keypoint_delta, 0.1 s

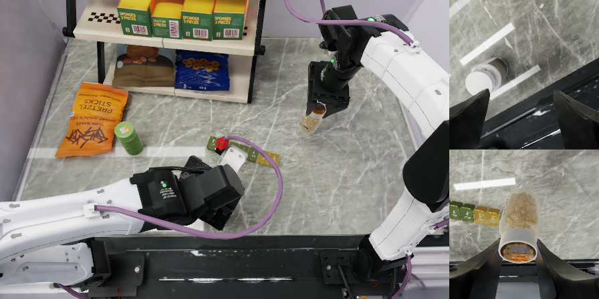R 238 587 407, -3 98 21, 99 5 -10, 39. L -27 631 193, 25 83 49, 84 6 -53, 77. Camera 755, 1 89 45, 100 -2 0

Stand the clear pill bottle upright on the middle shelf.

R463505473538502499460499504 L514511491522461545505465535
